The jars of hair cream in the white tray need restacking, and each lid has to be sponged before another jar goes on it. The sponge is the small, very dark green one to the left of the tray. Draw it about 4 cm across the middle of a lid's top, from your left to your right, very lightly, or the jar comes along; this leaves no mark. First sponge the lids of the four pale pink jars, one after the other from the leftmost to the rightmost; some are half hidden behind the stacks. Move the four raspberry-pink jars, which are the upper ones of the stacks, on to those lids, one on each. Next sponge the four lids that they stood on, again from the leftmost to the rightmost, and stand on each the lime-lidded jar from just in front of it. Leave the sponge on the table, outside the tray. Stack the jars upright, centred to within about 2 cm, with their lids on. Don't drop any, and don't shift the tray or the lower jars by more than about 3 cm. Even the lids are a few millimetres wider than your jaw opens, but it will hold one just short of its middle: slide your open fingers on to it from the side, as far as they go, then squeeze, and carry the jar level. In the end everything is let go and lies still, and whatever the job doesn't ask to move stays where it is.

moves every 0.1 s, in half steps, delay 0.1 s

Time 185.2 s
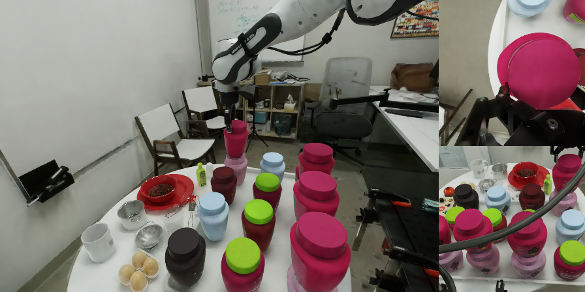C528 R506588457501600502477502403080e581481373

R498506493493504502490
R498506493493504502490
R498506493493502502490
R497506495
R497506495
R497506495
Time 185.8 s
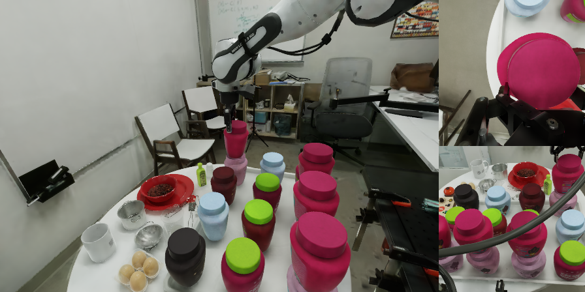C528 R506588457501600500476500403080e582482374

R497506495
R497504495
R497504495
R499504497
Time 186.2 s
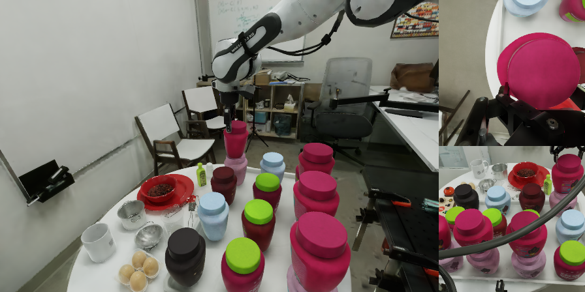C528 R506588456500600499475499403080e582482374

R501504498
R501504498
R501504498
R501504498
R501504498
R501504498
R501504498
R501504498
R501504498
